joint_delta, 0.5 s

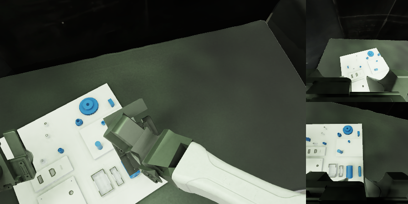R joints 40 96 74 -41 12 23, 296 -24 111, 47 13 -87, 26 -97 0, 56. L joints -1 71 70 -41 0 0, 332 244 230, 74 -1 -67, -2 -100 0, 74. Camera 140 -7 754, 41 -12 -90, -29 -96 0

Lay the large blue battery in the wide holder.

R538580537494497535499
